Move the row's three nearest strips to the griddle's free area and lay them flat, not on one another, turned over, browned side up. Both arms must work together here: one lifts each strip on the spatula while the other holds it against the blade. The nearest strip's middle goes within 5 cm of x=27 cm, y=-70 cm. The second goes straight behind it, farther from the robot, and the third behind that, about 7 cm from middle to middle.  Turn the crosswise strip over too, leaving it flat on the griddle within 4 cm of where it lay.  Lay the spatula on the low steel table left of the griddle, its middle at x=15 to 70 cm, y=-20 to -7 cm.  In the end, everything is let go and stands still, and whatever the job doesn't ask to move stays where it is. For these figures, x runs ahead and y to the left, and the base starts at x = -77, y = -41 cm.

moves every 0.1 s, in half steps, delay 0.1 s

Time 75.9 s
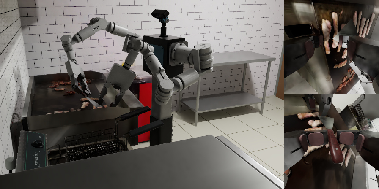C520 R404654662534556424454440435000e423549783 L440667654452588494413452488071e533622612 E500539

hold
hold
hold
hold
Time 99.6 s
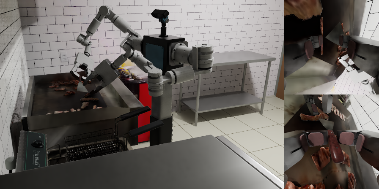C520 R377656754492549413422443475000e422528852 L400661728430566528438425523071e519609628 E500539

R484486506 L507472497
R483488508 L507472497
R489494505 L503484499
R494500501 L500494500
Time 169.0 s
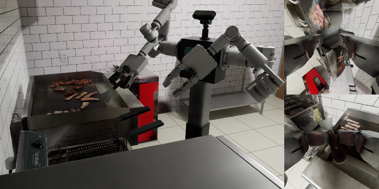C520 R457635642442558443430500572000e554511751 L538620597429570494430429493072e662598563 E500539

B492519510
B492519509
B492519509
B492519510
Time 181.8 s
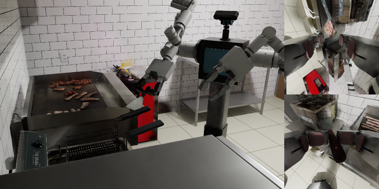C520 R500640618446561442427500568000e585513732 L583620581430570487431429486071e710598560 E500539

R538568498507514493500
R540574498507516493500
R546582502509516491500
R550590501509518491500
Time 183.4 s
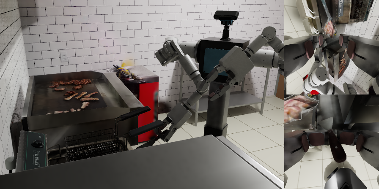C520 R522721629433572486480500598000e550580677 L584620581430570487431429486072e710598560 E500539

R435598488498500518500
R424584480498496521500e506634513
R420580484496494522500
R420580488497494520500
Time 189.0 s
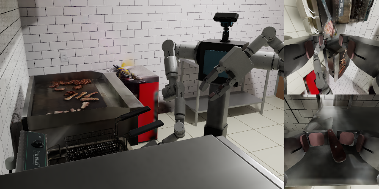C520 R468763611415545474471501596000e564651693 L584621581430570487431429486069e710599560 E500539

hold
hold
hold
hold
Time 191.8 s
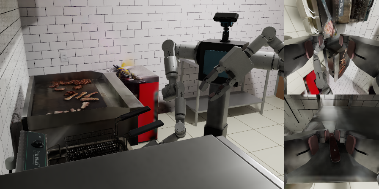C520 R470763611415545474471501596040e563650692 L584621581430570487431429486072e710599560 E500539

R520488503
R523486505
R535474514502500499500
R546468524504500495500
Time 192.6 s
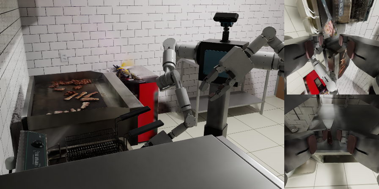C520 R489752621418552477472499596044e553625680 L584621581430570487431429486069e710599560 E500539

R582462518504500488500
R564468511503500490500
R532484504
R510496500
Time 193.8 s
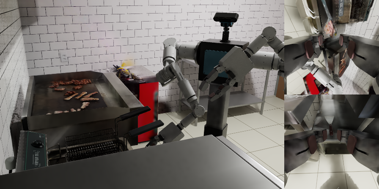C520 R505744624422559478472499596045e551613677 L584621581430570487431429486071e710599560 E500539

hold
hold
hold
hold
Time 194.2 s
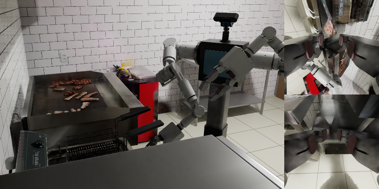C520 R505744624422559478472499596045e551613677 L584621581430570487431429486070e710599560 E500539

hold
hold
hold
hold
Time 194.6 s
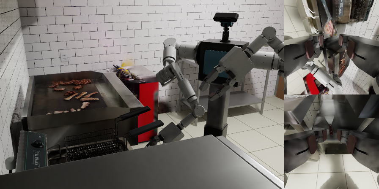C520 R505744624422559478472499596044e551613677 L584621581430570487431429486069e710599560 E500539

hold
hold
hold
hold
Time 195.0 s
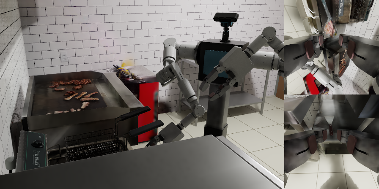C520 R505744624422559478472499596044e551613677 L584621581430570487431429486071e710599560 E500539

hold
hold
hold
hold
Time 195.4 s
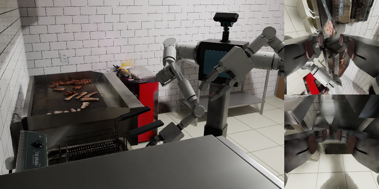C520 R505744624422559478472499596044e551613677 L584621581430570487431429486071e710599560 E500539

hold
hold
hold
hold
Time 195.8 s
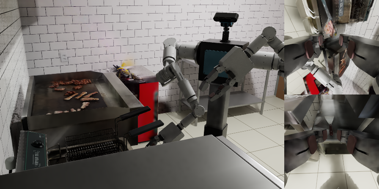C520 R505744624422559478472499596043e551613677 L584621581430570487431429486069e710599560 E500539

hold
hold
hold
hold
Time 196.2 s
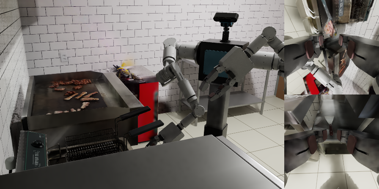C520 R505744624422559478472499596044e551613677 L584621581430570487431429486069e710599560 E500539

hold
hold
hold
hold
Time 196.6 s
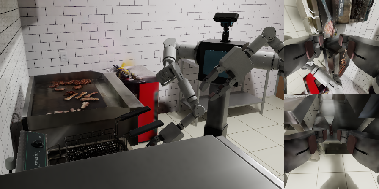C520 R505744624422559478472499596044e551613677 L584621581430570487431429486070e710599560 E500539

hold
hold
hold
hold
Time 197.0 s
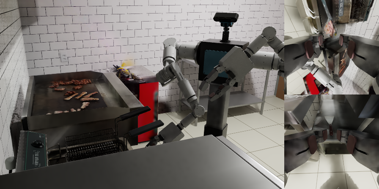C520 R505744624422559478472499596044e551613677 L584621581430570487431429486072e710599560 E500539

hold
hold
hold
hold
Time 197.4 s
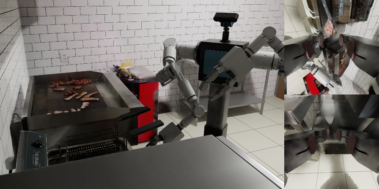C520 R505744624422559478472499596043e551613677 L584621581430570487431429486070e710599560 E500539

hold
hold
hold
hold
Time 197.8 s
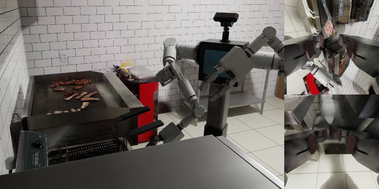C520 R505744624422559478472499596043e551613677 L584621581430570487431429486069e710599560 E500539

hold
hold
hold
hold
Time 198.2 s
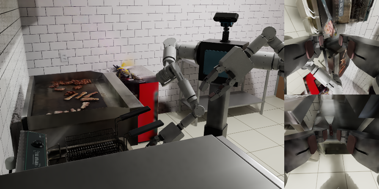C520 R505744624422559478472499596043e551613677 L584621581430570487431429486071e710599560 E500539

hold
hold
hold
hold
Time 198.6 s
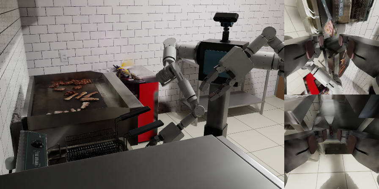C520 R505744624422559478472499596046e551613677 L584621581430570487431429486068e710599560 E500539

done
